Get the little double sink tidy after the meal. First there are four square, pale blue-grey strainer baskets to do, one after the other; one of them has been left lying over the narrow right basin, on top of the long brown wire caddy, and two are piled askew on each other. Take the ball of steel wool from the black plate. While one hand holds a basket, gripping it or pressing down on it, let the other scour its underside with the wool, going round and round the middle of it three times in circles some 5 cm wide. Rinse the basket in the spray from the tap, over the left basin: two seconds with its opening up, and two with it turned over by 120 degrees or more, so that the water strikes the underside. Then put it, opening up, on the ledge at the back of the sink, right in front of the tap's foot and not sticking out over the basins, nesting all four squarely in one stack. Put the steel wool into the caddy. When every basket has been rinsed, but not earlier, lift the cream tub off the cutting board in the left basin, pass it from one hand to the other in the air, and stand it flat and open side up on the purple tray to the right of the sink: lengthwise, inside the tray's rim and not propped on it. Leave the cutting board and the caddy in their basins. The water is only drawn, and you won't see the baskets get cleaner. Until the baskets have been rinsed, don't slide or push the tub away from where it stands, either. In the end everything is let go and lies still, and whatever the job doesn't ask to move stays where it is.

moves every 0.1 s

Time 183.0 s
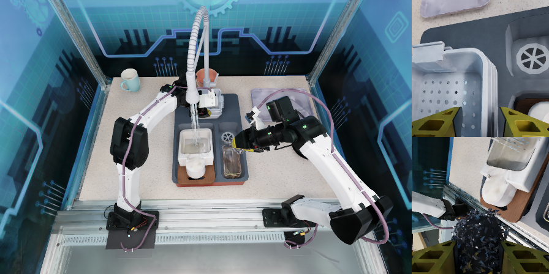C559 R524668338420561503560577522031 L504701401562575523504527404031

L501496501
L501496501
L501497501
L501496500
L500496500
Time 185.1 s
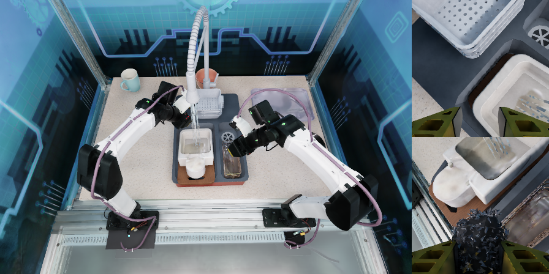C559 R524686345439579504558541571031 L478693384536582544570506429032

R502531517521479483490 L468505465491469502500
R502531516520479483490 L474505462492469501500
R503531515520478483490 L480503462493469501500
R503531514519478483490 L482503461493468501500
R504530514518478483490 L484499461494468501500
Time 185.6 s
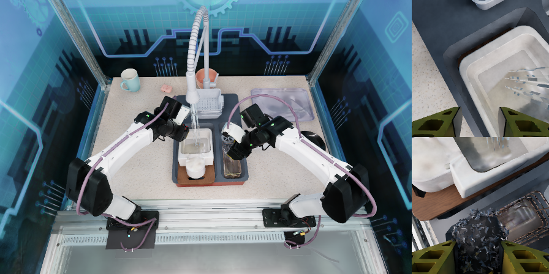C559 R524696348451587507542516589031 L474697370522587544590499456032

R504529514517478483490 L484497461494468501500
R504523512513484486490 L484495471496475502500
R504520510512485488490 L483493475497477502500
R504518509510487489490 L483493477497479503500
R504518508509488489490 L485491477497481503500
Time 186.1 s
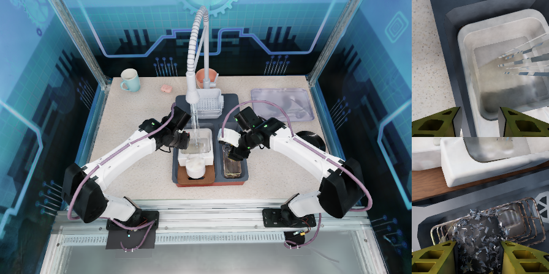C559 R525701350460591511524499597031 L475698360512590542598496480032

R503518507508489489490 L485489479498483503500
R503515506506492491490 L485487486500486503500
R503514506505493492490 L486484489502488503500
R504513506504494493490 L488482491503490502500
R503514505504494493490 L489480491503491502500
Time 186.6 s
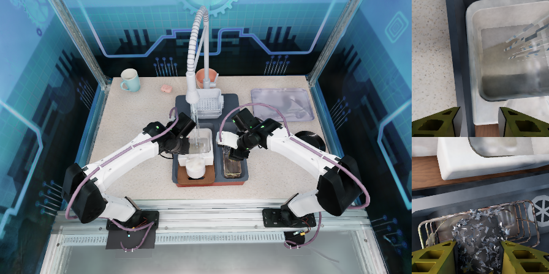C559 R525703352464592513516492598031 L474699354505592539600497494032

R503514504504494492490 L489478492503491502500
R503514504504494492490 L489478492504492502500
R503513504503495493490 L489480494504493502500
R503512504502496494490 L488482495503495502500
R503511503502497495490 L488483498503496502500
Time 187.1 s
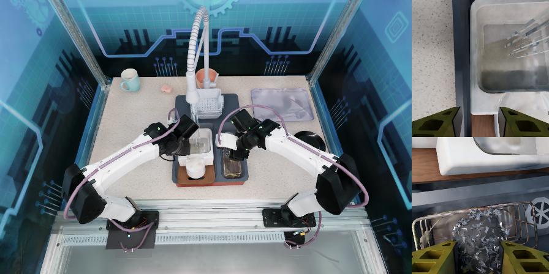C559 R525705352467593514510489599031 L474698352503592539600497500032

R503510503501498495490 L489482499504497502500
R503509503501499495490 L490482500504498502500
R503509503501499496490 L491482500504498502500
R502507502501499496490 L492485500503499502500
R502504501 L494492499
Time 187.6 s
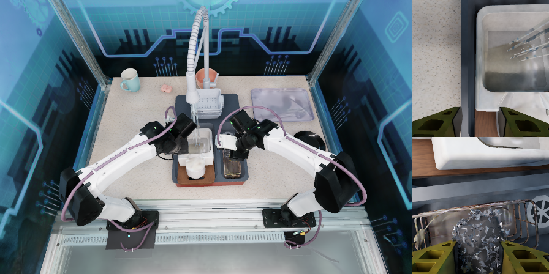C559 R526707352470594514508488599031 L473693352501591542600497503032

R501502501 L496498499
L498502499
hold
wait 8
R500504499498500500490 L502504502498500500500
R500509499497500499490 L502507504496500500500
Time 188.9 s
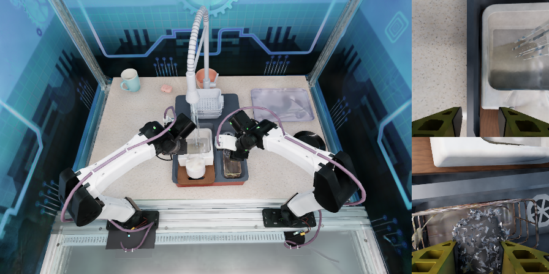C559 R526708353471595514508488599031 L471693351499591542600500503032

R500520498493500496490 L502516508491500500500
R501529496491500494490 L503524512486501501500
R502533494489500492490 L503531514482501500500
R503532493489500492490 L504534513480502498500
R502523494492500494490 L504534510482502497500
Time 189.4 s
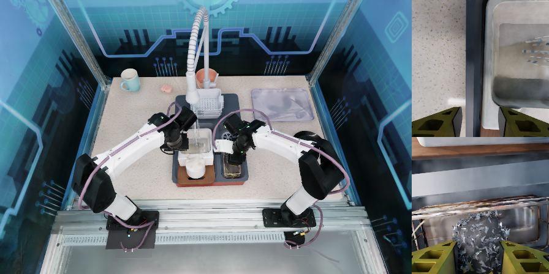C559 R527720352480598502507499600031 L471702356496596527600503506032

R502514495495500496490 L504531508485503496500
R501505496497500498490 L506524505489503496500
R501501497 L506520505493503495500
R501501497 L506519504496502496500
R501501498 L504519504497502497500
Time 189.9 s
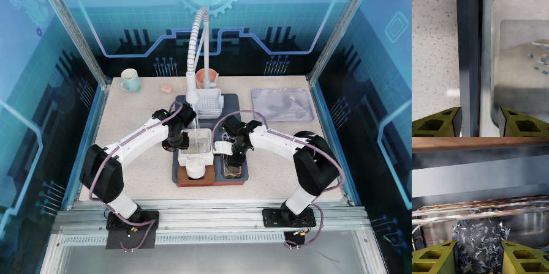C559 R527722351482598500507501600031 L471708359498598519600501504032

R501500497 L502522501496502498500
R501500497 L500525499495501499500
L499523497494501499500
L498522498495501499500
L498522498495501499500
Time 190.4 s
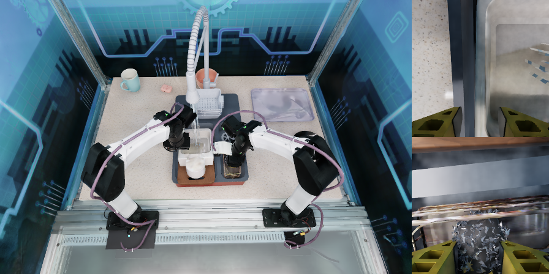C559 R527722351483598499506502600031 L472711360499598520600500504032

L498523497495501500500
L498520497495501500500
L498518496495501500500
L498516496495501500500
L497516495494501500500
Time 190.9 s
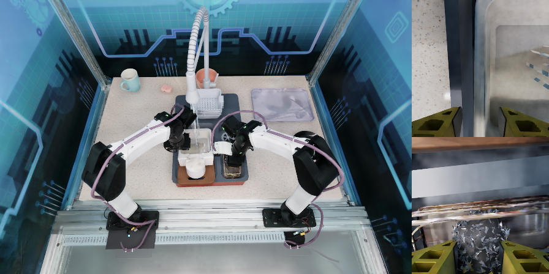C559 R527722351483598499507502600031 L472712360499598520600500504032

L497516495494501500500
L497515495494501500500
L497513495495500500500
L499507497
L500503498
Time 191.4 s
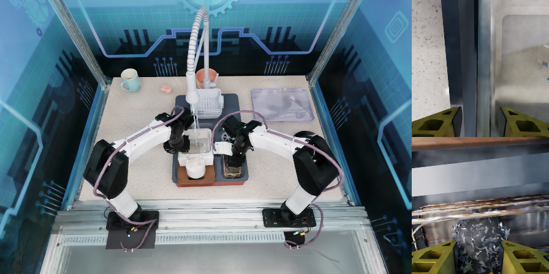C559 R527722350483599499507502600031 L471716359499599515600500503032

hold
R499499501
R499499501
R499499501
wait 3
R499500500500500501515 L500499500500500500468
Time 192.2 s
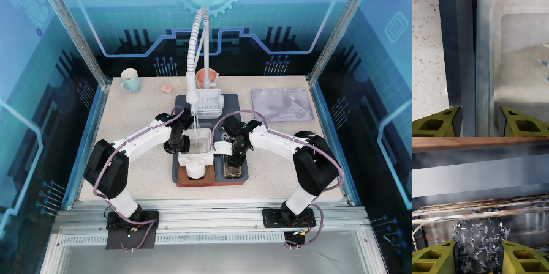C559 R527722351483599499507502600031 L472716359500599515600500503022

R499500500500500501515 L500499500500500500468
R499500500500500501513 L499499500500500500489
L499499500500501501490
L499500500501501501490
L499499500501501501490
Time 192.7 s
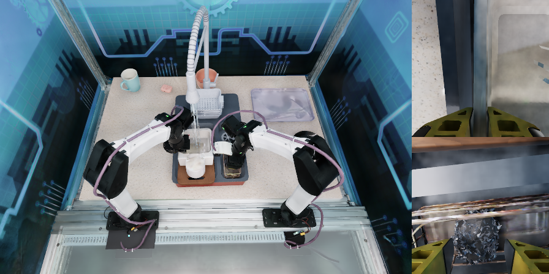C559 R527722351483598499507502600044 L472716359501599515600498504011

R499499501
R499498501501500501500
R498488502504500503500
R497479504507500505500
R497466505511501508500 L499495501502500500490
R496455505514501511500 L499490501503500499490
R500451501512506511500 L500478502507500496490
R504454497509510511500 L500465502511501494490
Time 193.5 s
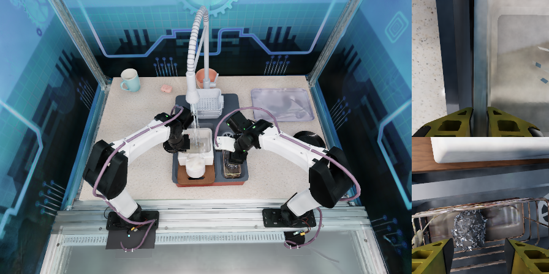C559 R526709352472595512510491599044 L472715360503598517600497503010

R509459492504516510500 L501460502515505495490
R512462488500521510500 L502461500516509497491
R512463489499524511500 L509467498516515499491
R510463490500526512500 L514472496515519500491
R505463495502525515500 L518476495513523499491
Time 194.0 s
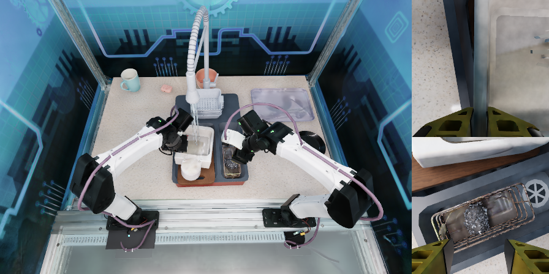C559 R529695348464591521535492594044 L472707357504596529599500487010

R501463498504524516500 L520476496511525497491
R500473502504518512500 L519477500510518495491
R495478506506518513500 L521475499508520492491
R492481510507518513500 L524475495507522491491
R492482511509516512500 L523477495505519490491
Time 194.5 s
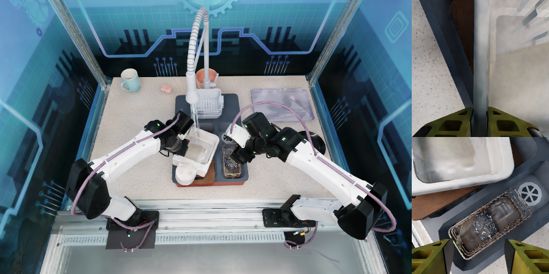C559 R527687345455584530553498585044 L473704355507594532593505463010

R492487513508515512500 L523476493505519490491
R494491514508515511500 L522477493504519490491
R493493514507514510500 L522477492503519490491
R494492513508512509500 L520478493503516490491
R496491514508509508500 L520478492502515490491
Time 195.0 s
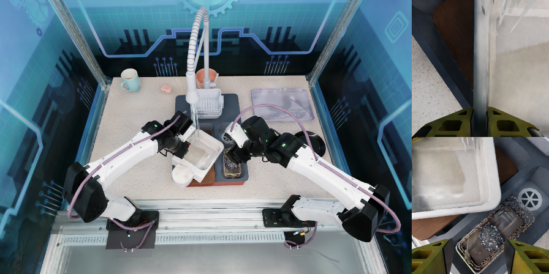C559 R524686346452580536563503578044 L475702353514594530584505446010

R498492513508508506500 L519477491502516490491
R499493512507507505500 L519477490502516490491
R500493511507506504500 L518477491502513489491
R501494510507504503500 L517477493502510489491
R501494509507504503500 L516479494501507490491
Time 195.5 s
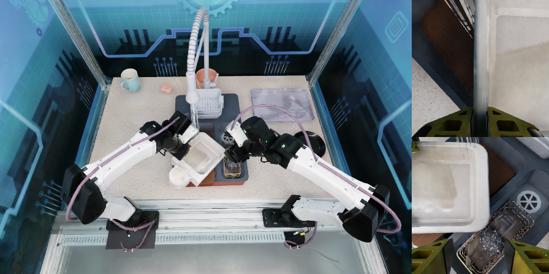C559 R523685347451578539566504575044 L476701351518594528576505435010

R501494509507503502500 L515480495501505490491
R501494508506503502500 L514480496501503490491
R499494506505502502500 L514480497501502490491
R499497503503501501500 L514480497502502490491
L513481498502501491491
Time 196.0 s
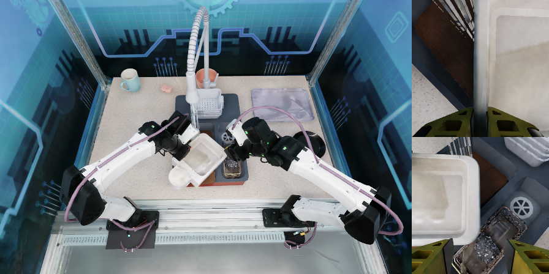C559 R524684349451574545568501573044 L477700350522594527574502433010

L511483500502501492491
L509489501501500495491
L505495502
L502499502
hold
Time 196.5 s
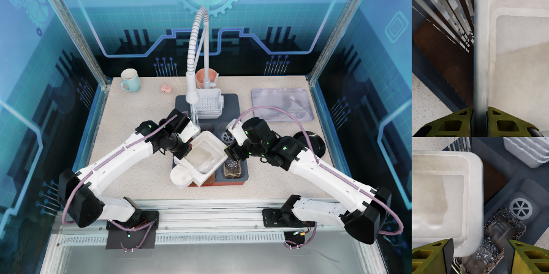C559 R523684349451574545568500573044 L480696350528592528573499432010

hold
hold
hold
hold
L500502501
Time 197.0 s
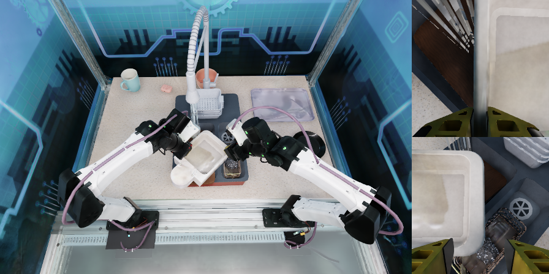C559 R523684349451574545568500573044 L480696350528592528574499432010

L500502501
L500502501
L500502501
R497504502499500500500 L500502501
R494507504498500501500 L500502501
R487516510496499502500 L500502501
R480522516495499502500
R481520515496499502500
R482516514498499503500
